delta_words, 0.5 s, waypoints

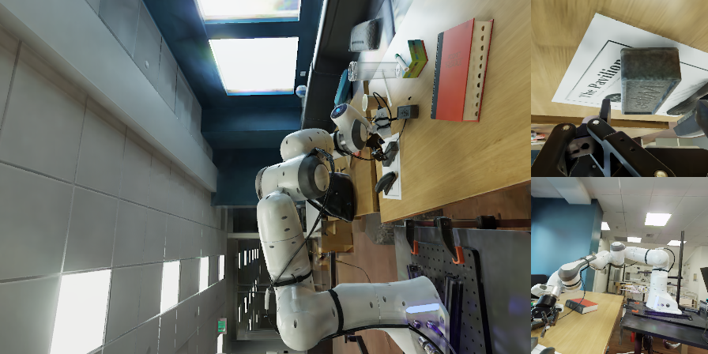R 1236 450 -429, 69 69 21, -28 -2 96, 81. Camera 499, 97 -5 -25, 5 100 0

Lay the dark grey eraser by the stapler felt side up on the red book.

R right 7 down 26 near 2 tipnear 1 tipleft 1 open 1
